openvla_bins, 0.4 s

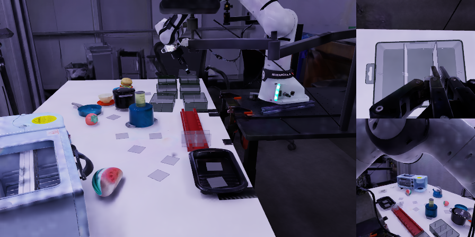R 62 -291 1866, 50 78 39, 8 40 -91, 7. Camera 534, 0 -92 -38

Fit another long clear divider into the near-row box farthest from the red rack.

136 128 129 128 128 128 0
